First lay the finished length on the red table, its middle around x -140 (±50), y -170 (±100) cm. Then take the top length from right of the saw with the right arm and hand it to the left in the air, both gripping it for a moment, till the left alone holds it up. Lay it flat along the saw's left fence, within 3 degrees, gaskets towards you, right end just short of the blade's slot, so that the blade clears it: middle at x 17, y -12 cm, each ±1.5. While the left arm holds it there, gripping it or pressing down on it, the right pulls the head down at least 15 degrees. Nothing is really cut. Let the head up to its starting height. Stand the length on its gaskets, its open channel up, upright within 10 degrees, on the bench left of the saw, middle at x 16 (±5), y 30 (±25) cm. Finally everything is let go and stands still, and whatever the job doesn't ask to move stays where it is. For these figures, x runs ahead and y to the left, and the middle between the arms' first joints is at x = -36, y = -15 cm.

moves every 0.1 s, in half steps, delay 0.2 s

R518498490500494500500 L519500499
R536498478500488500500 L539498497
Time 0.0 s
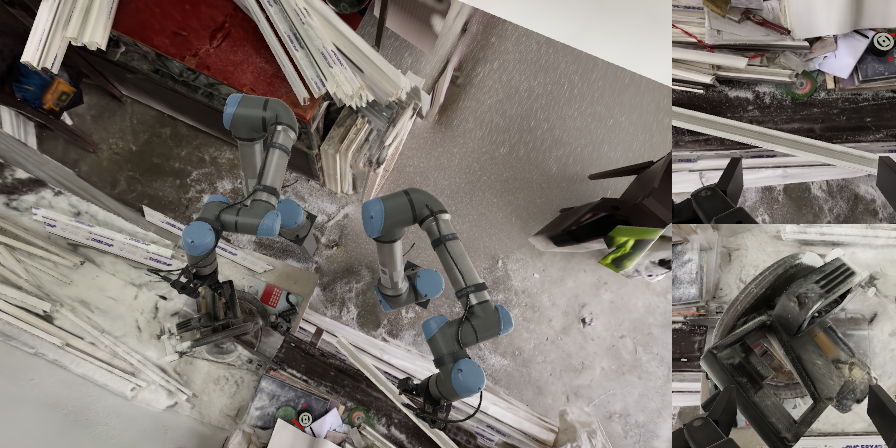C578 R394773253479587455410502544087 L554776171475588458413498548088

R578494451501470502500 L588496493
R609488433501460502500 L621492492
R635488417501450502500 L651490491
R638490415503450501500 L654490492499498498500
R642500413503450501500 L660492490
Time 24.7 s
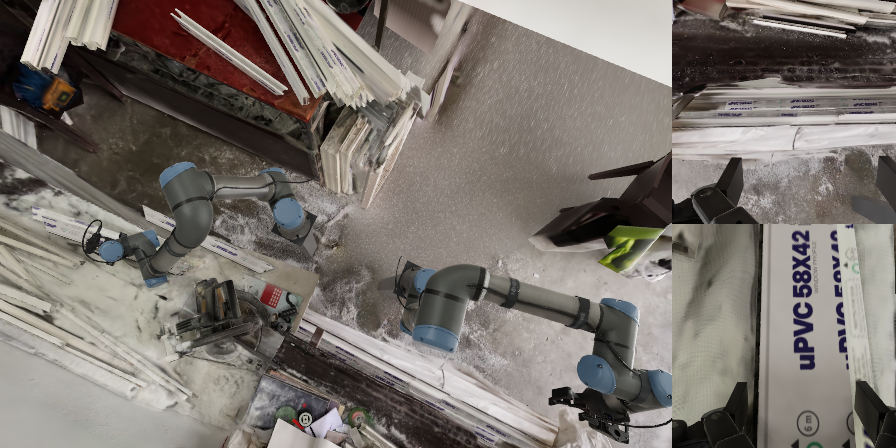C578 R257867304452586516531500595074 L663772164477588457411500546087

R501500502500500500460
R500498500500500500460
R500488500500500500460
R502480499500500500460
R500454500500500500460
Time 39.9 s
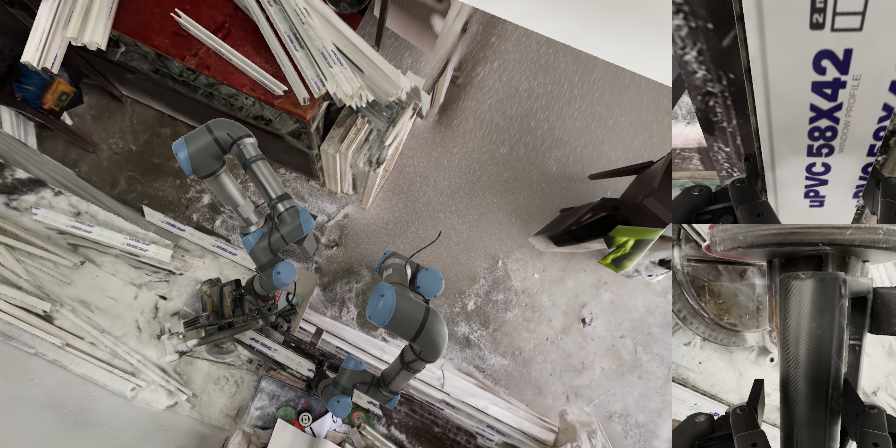C578 R409807252435573480430432479052 L469876175462590520454500411060

R520564508496500519500
R516562506495500518500
R515560504495500518500
R509544503495500513500
R507532503497500509500
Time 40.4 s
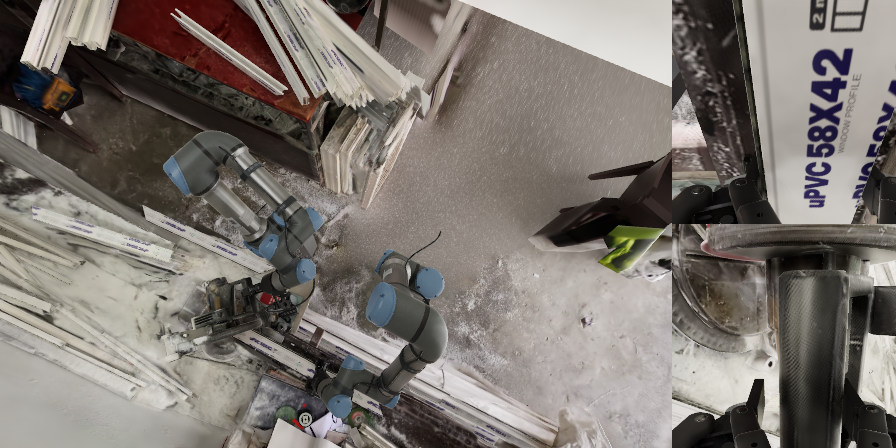C578 R414821254425562477441421482052 L469876175462590520454500411060

R502514503
R501508502
hold
hold
R497492502503500498500
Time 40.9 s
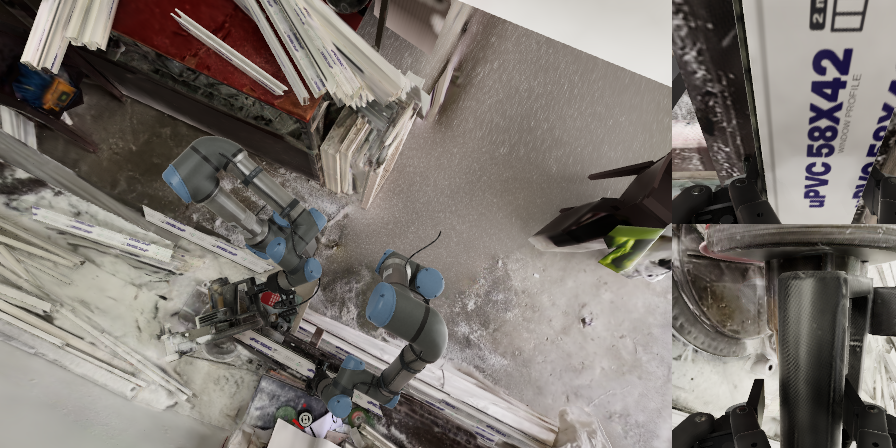C578 R415826254422557475445418484052 L469876175462590520454500411060

R496484501504500495500
R490462500504500488500
R486448497505502482500
R481432496505500479500
R479432495507500478500
R477430494507500478500
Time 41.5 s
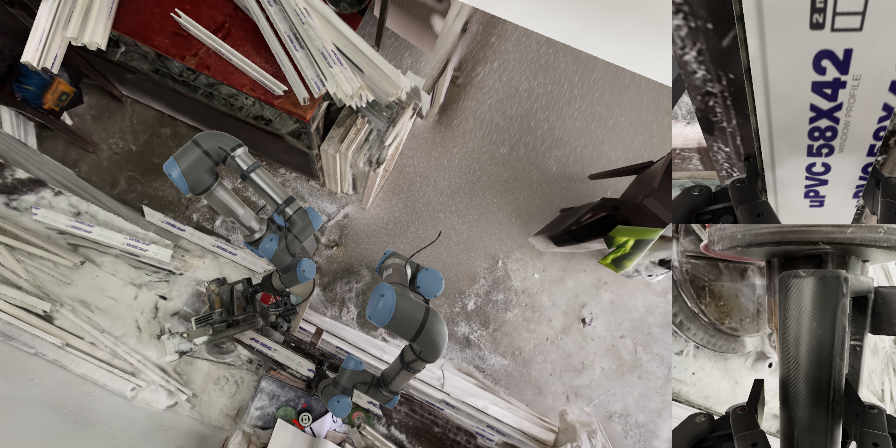C578 R413819253427564477439423482052 L469876175462590520454500411060

R474430494507502478500
R473434492508500480500
R473440492506500481500
R476452493506500484500
R479460495503500486500
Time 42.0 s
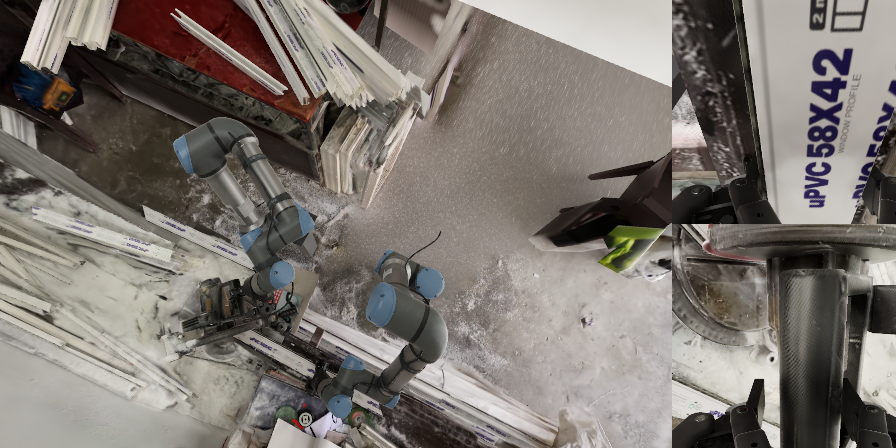C578 R407803252438577481427436478052 L469876175462590520454500411060

R488476496503500491500
R492484498503500493500
R496494498
R497496499
hold
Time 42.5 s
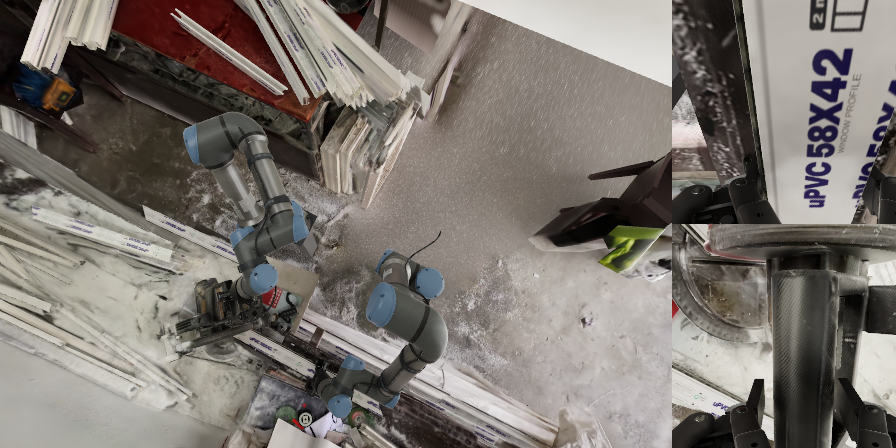C578 R404796251445582483422443476052 L469876175462590520454500411060

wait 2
R501498502500500500508
R504496502500500500508
R522468507500500500525 L504496502
R540442512500500500518 L507490503
R569418499502494492525 L522474504
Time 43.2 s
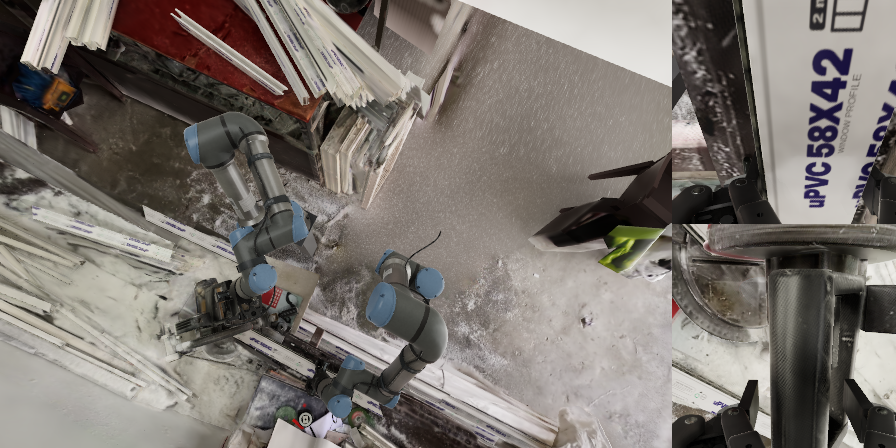C578 R404796251446582483421443476060 L469876175462590520454500411060

R586414485504488485513 L533456502
R614426447507474468509 L559440487
R626442421511466459500 L574434474
R634454401512460450500 L589434461495500503490
R633454400512462450500 L591438462492500506490
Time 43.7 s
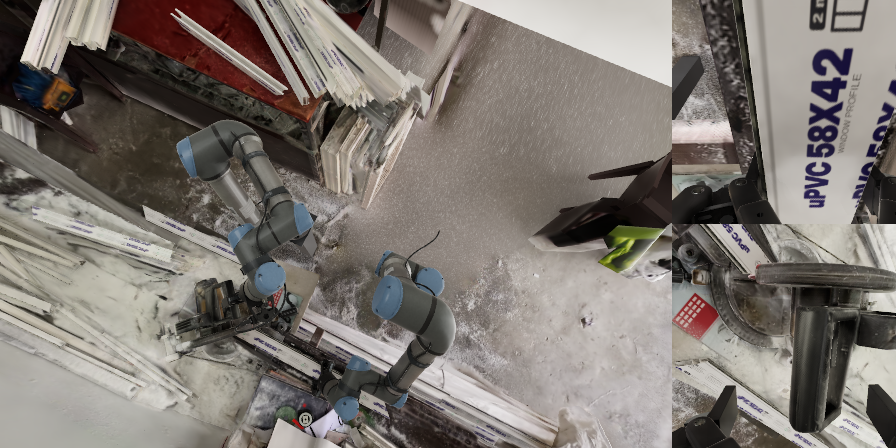C578 R423778246459589481418455466086 L477868175462590520454500411060

R631468394512462450500 L593444458481500511490
R629482388512464453500 L594448457471500515490
R622504380511468456500 L597454453459498521490
R620514377511472459500 L597456451454498524490
R610534374510476462500 L597460451449500525490
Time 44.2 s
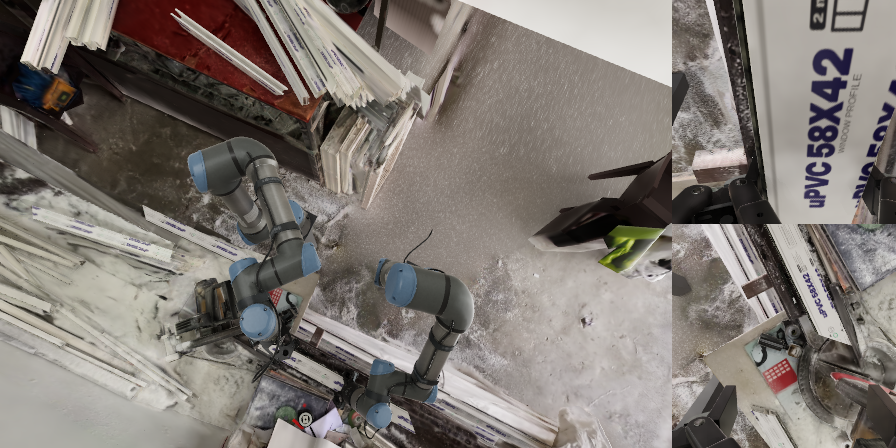C578 R453770222502599484422491438086 L498856165455589508454485412060

R607544373510478464500 L597460451448500526490
R597560373507482468500 L597462451448500526490
R594564372509484470500 L597460451448500526490
R590570373507486471500 L597460451448500526490
R589572371508486473500 L598460452446500527490
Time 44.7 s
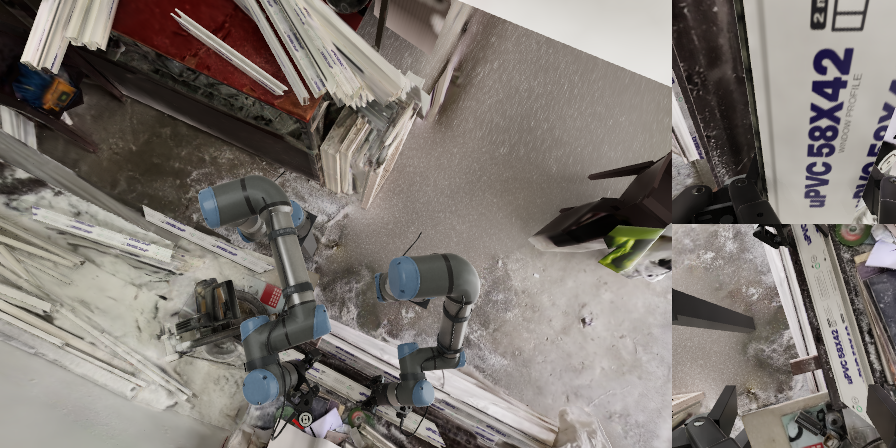C578 R478779193532594494435518426086 L521848154438575475462444426060

R590574373508486473500 L597460453448500526490
R590574373508486473500 L593464456451500524490
R590576383506488474500 L568472465464498518490
R591580392506490477500 L547482477476500514490
R592586415503492483495 L518490490490500507490
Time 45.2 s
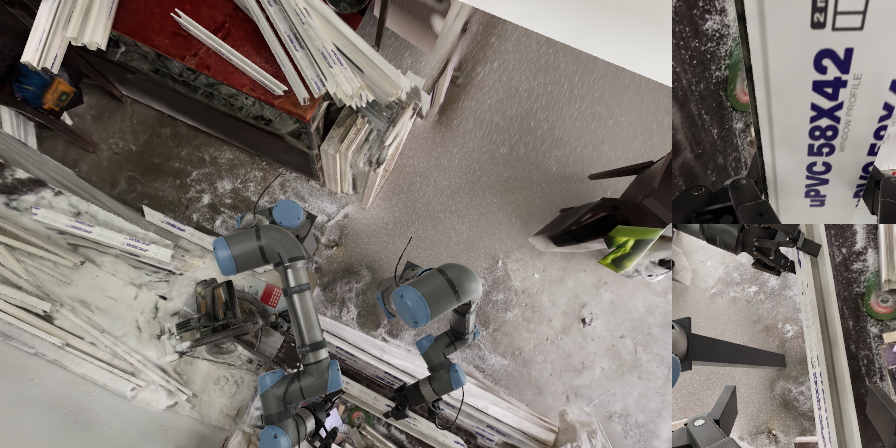C578 R499795164553585505450535421086 L542840144426545450477413456060

R595592433504494488495 L509494496
R589592461501496494490
R586590470502498499495
R565568485500500500494
R544552490
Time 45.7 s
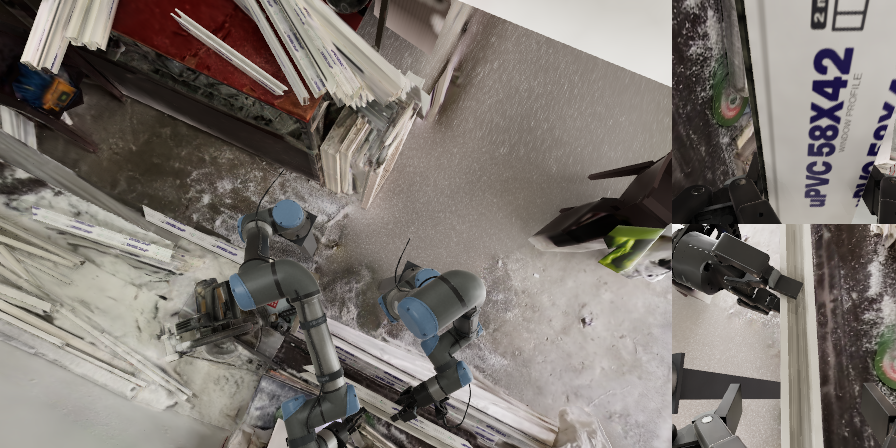C578 R519814148561578509458542419078 L546838142424538447481410462060

R519524496
R510516500
R501506502
R501506502
R500504500
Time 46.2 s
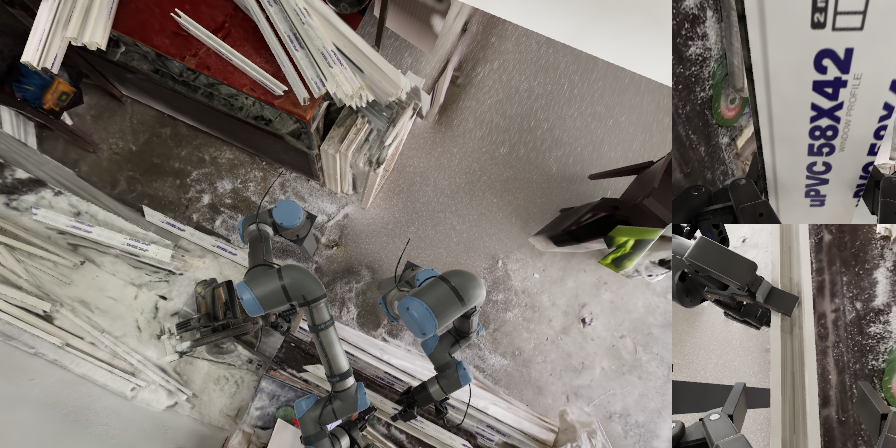C578 R527822146561578509458542419075 L546838142424538447481410462060

R500504500
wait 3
R506508501
R511514502
R528532505500500500495
R539544507501500502495
R550556509501500502491
